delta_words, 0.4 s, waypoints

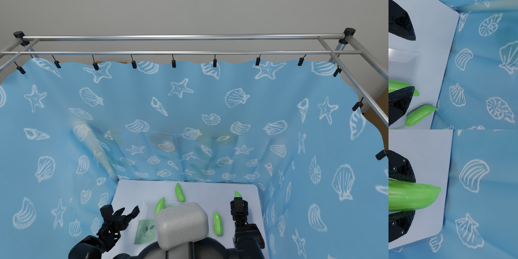R 247 1218 424, 18 64 75, 98 -19 -8, 47. L -397 1110 359, 11 62 77, 97 -23 5, 79. Camera 1313, -2 77 64, 100 3 0

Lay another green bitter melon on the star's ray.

R left 40 down 49 away 10 cw 4 tipleft 1 close 22 L right 0 tipaway 0 open 1
